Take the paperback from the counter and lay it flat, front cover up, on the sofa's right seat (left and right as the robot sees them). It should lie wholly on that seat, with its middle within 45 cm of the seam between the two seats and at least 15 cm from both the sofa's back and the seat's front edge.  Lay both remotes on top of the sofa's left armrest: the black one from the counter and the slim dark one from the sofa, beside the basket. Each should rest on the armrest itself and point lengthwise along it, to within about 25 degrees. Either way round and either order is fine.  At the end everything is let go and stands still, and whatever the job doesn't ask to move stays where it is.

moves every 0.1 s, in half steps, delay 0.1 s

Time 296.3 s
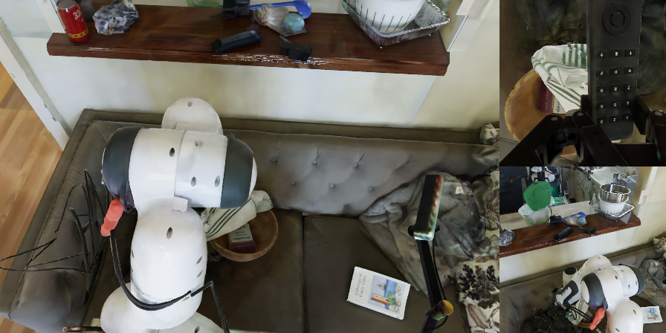C556 R458765401494600501462497593045e476614324

R332466567512436502490
R327472572512436504490
R323476576511436506490
R320480577511436508490
R318480577511436508490e459552563
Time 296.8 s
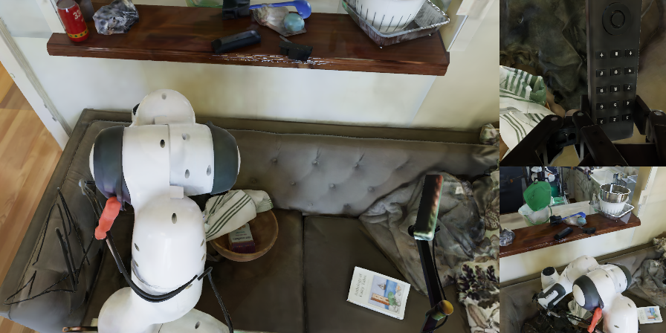C556 R426759411490599504429490570045e470618329

R316480579511436508490e455558565
R314482578511436506490
R312480578511438506490
R314488576511442506490
R316494577509448505490
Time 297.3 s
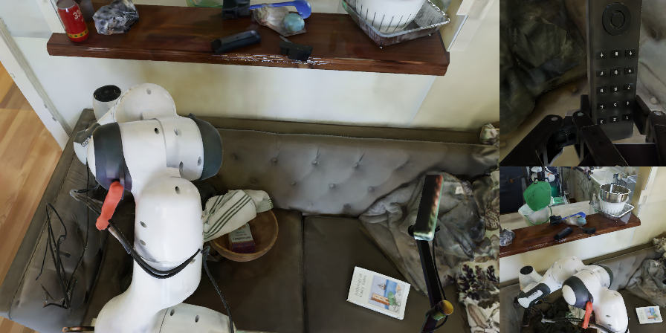C556 R393756423483599504408483536045e462628341

R323506572507458505490
R325514570507466505490
R334528563507478505490
R343536558506486503490
R364546551506492501490
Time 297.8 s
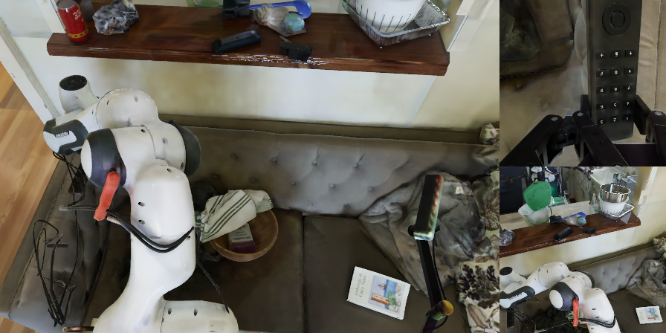C556 R364759433479598502403479514045e450645351

R383552547506494499490
R408554540506496499490
R427552535508498499490
R450546530508498499490
R465540524508498497490
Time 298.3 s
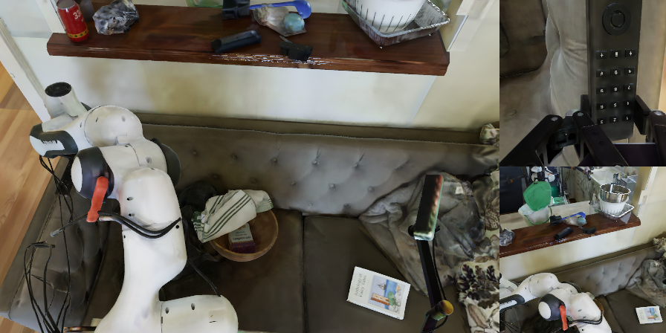C556 R349771438478598501403478513045e438664354

R473530519508498497490
R476520515508498497490
R474510511508498499490
R473502509508496499490
R473494509508496499490
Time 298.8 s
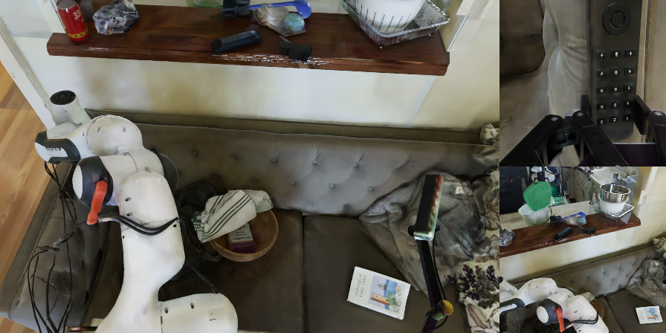C556 R348780439479598501403479513045e435672355

R473492509508496499490
R473492509508496499490
R473492509510496499490
R473492509510498499490
R473492509510498499490
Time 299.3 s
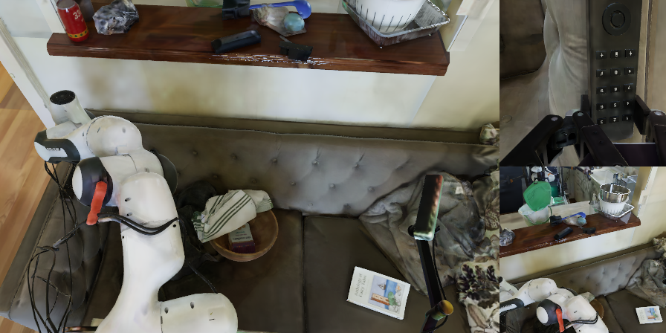C556 R348780439479598500403479513045e435673355

R473492509510498501490
R473492509508498501490
R473492509508498501490
R473492509508498501490
R473492509508498501490
R473492509508498503490
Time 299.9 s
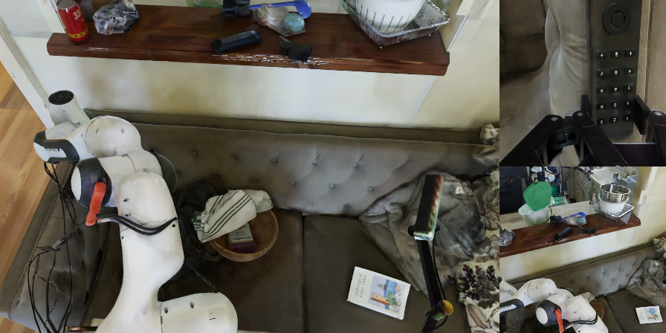C556 R348780439480598500403480512045e434673355

R475488509508498503490
R477484507510498503490
R479472507510498503490
R483460508510498503490
R481452508508498503490
R483446506508498503490
R480454501506498501490
R478464497
R479478493
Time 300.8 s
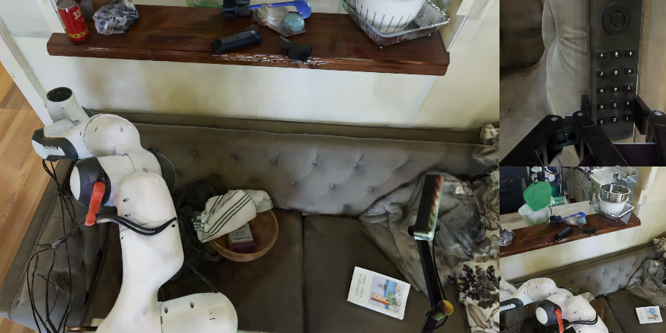C556 R347777441480598502403479512045e434672354

R481488491
R483496494
R485504494
R484508496
R484508498
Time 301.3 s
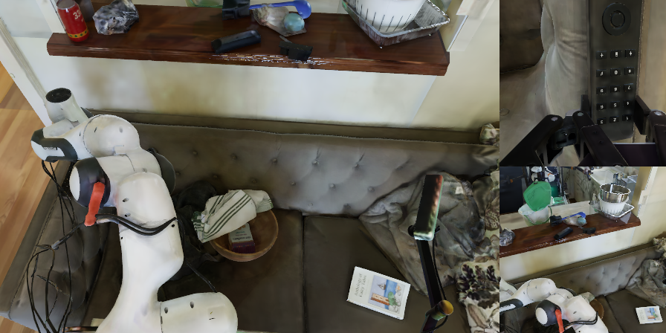C556 R347778440480598502403480511045e434672354

R482502502
R481498504506500501490
R481498504506500501490
R482498502506500501490
R482498502506500501490
